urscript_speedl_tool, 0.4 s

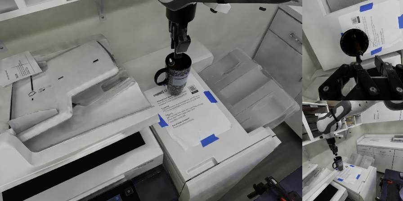R 75 476 511, 1 100 -2, 18 -2 -98, 38. Camera 692, 0 82 57, 100 0 0

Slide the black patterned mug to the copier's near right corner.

speedl(in_tool([0.044, -0.068, 0.014, 0.03, 0.01, 0.08]), a=5)
rq_move(144)
